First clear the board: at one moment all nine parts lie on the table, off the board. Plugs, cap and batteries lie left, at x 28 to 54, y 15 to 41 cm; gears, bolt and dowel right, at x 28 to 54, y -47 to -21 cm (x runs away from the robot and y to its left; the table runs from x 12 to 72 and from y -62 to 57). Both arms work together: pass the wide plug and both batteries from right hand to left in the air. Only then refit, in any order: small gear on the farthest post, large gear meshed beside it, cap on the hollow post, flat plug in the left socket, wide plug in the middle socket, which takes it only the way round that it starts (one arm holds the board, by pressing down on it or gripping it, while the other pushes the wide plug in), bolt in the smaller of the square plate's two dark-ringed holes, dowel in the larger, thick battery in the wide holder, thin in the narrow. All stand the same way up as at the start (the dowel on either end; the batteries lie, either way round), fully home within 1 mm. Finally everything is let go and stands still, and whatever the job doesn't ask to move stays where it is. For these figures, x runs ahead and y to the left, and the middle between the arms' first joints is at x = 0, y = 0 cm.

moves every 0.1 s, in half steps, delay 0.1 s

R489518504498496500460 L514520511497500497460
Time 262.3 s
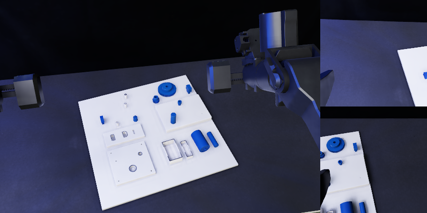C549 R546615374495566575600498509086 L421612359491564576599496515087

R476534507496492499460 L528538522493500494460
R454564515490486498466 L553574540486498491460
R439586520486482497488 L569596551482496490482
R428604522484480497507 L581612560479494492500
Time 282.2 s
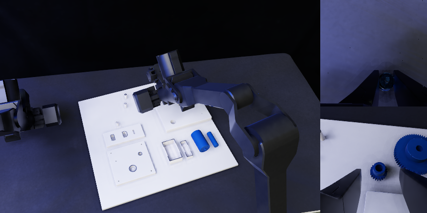C549 R499667408474572565591497540033 L404679392487577562597498524010

L502512500
hold
hold
hold
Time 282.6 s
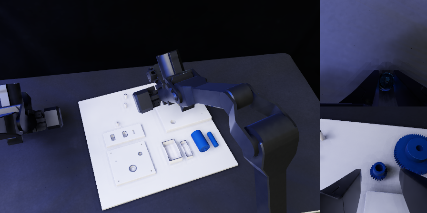C549 R499667408474572565591497540033 L405681392487577563597498524010

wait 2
R498516510500502500504
R496530520
R491544525
R490548529
R493538523
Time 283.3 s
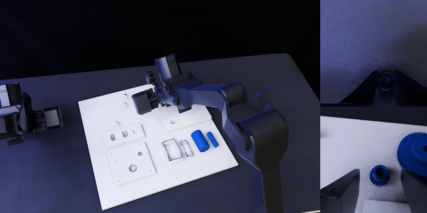C549 R497675412474572565591497540035 L405681392487577563597498524010

R495526515
R497512505
R500504502
hold
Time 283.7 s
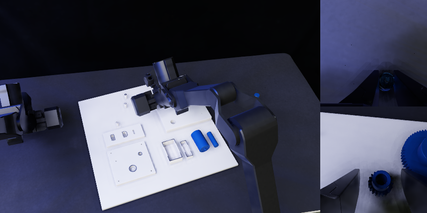C549 R497678414474572565592497540035 L405681392487577563597498524010

hold
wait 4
R500502500500500500473 L498498500500500500523
R500500500500500500473 L500500500500500500523
R500500500500500500485 L500500500500500500515
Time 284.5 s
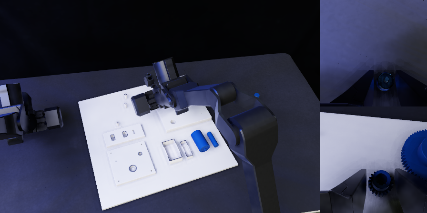C549 R497678414474572565592497540012 L405682391487577562597498524036

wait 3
R500498500500500500505
hold
hold
L502478488
L505458477
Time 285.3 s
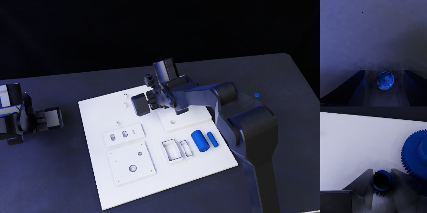C549 R497678414474572565592497540013 L405681391487577562597498524033

R500484498 L515426458502504502500
R500466500 L524406446503508505500
R507442497 L552418439506530518500
R514430493502502500500 L576438439510550531500
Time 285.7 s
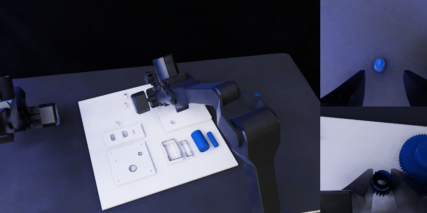C549 R497674413474572564592497540013 L408666383487576564598500519033

R550450476500508500500 L604454432515570544500
R580476462500514500500 L617452429519578553500
R611496448500518500500 L622452426524582558500
R623500440500520500500 L622450424528584559500
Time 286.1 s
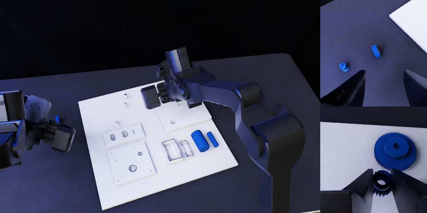C549 R508666408478572566594497534013 L429655370501565576591530473033

R632500438500524500500 L622450424534584560500
R629500440500526500500 L622452424539584559500
R629500440500530500500 L615454428542578554500
R628500437500530500500 L609456431543572550500
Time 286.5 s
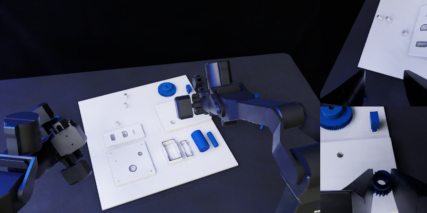C549 R537665394492572569599497515013 L455644353529548582537574443033

R618506443500530500500 L580468450533552536500
R605514451500528500500 L555478465526536524500
R566538467500518500500 L524492485512516511500
R536556483500510500500 L508498493503506505500
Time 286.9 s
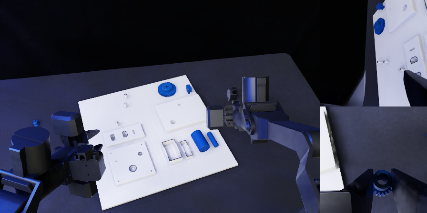C549 R556667385504572569600497498013 L466639346544540580509587452033

R513562495
R504556499
R500538500
R500522500
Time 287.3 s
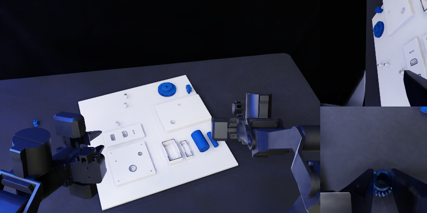C549 R559679383506572569600497495013 L467639346545541580507587452033

R500508500
hold
hold
hold
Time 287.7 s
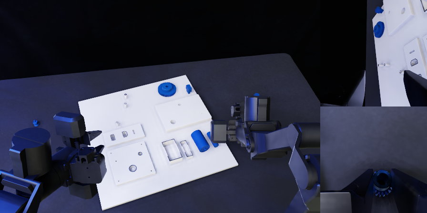C549 R559680383506572569600497495013 L467639346545540580507587452033

R500500502500500500522
R499498504502500500522
R499496504502500500515
hold
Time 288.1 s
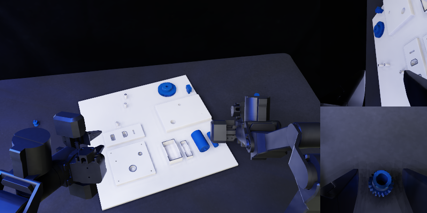C549 R559680383506571570600497495036 L467639346545540580507587452033

R501482488
R499462475
R495440466
R487428463498498500500
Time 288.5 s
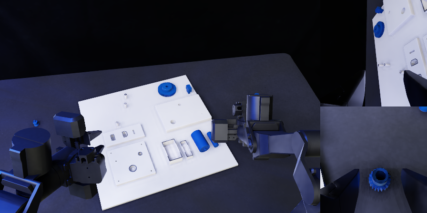C549 R558673379505571570600497495036 L467639346545540580507587452033

R467444493498490500500
R448462524500484500500
R422480561502478500500
R405490582502474500500
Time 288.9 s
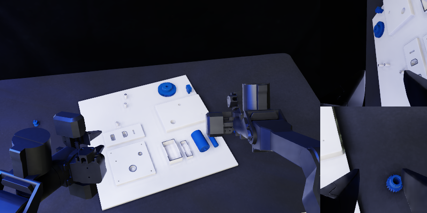C549 R549665383499572569600497505036 L467639346545540580507587452033

R395494592502474500500
R394494594502478500500
R394494596502480500500
R394494594500480500500
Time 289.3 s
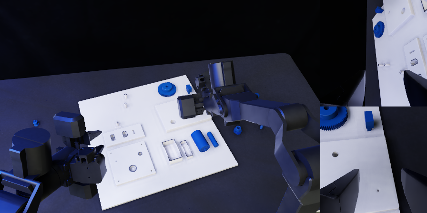C549 R527665402487572569598497522036 L467639346545540580507587452033

R402494587500484500500
R409498581502486500500
R437506558502492500500
R463510539500496500500
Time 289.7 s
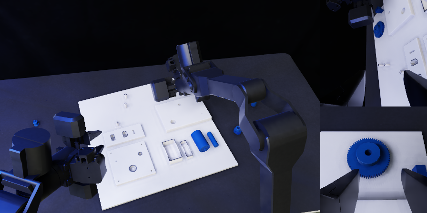C549 R510666417480571567595498531036 L467639346545540580507587452033

R486506519
R494500507
hold
hold
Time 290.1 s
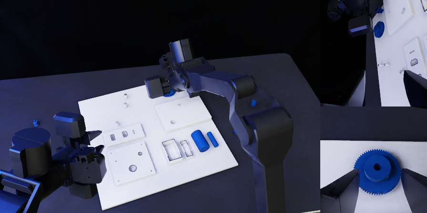C549 R509667419480572566595497531036 L467639346545540580507587452033

R500498502502500500518
R500500502500500500518
R500500500500500500510
hold
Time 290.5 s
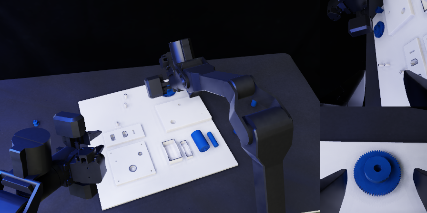C549 R508667420480572566595497531054 L467639346545540580507587452033

hold
hold
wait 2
R498516510
R494534519
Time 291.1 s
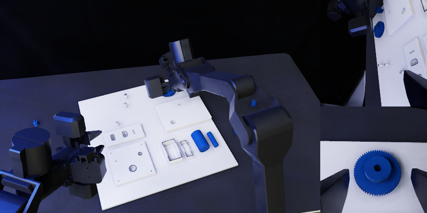C549 R508668420480572567595498531053 L467639346545540580507587452033

R490544527
R490548529
R491536523
R493526515
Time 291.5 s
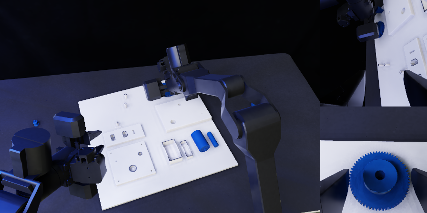C549 R507677425480572566595497531053 L467639346545540580507587452033

R496512507
R499504504
hold
hold
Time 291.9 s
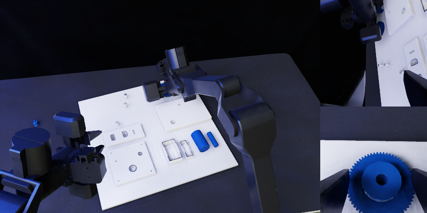C549 R506678426480572567595497531053 L467639346545540580507587452033

hold
R498500500500500500471
R500500500500500500471
R500500500500500500484
R500500500500500500495
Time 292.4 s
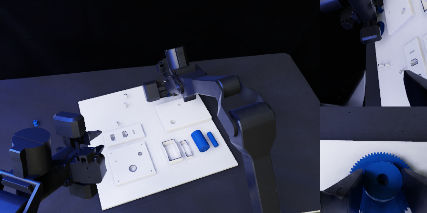C549 R506678426480572567595497531030 L467639346545540580507587452033

R500500500500500500495
R500500500500500500495
R500500500500500500505
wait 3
R502482500
R502464500
R509444496
